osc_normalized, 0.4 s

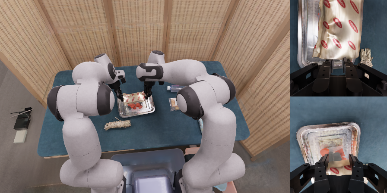R 528 18 111, -25 22 -94, -96 -15 21, 42. L 510 180 110, -29 -29 -91, -92 -18 35, 18. Camera -139 25 1130, 54 0 -84, -2 -100 -1

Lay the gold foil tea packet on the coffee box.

[0.001, 0.003, -0.023, 0.000, 0.000, 0.000, 0.01, -0.003, -0.004, -0.013, 0.000, 0.000, -0.005, 0.58]
